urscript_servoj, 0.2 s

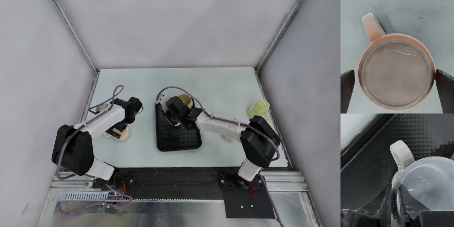R joints 51 100 67 -11 7 -4, 303 36 103, 55 48 -68, 75 -64 15, 8. L joints -22 87 57 -67 -45 -98, 250 310 93, 19 68 -71, 96 -28 -1, 86. Camera -119 12 854, 51 2 -86, 1 -100 -2
servoj([0.8976, 1.7419, 1.1686, -0.1902, 0.1190, -0.0766]) # right
rq_move(231) # right
servoj([-0.3807, 1.5192, 0.9952, -1.1607, -0.7941, -1.7028]) # left
rq_move(0) # left

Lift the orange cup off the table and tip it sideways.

servoj([0.8898, 1.7485, 1.1271, -0.1579, 0.1143, -0.0704]) # right
rq_move(255) # right
servoj([-0.3818, 1.5239, 0.9922, -1.1481, -0.7918, -1.7029]) # left
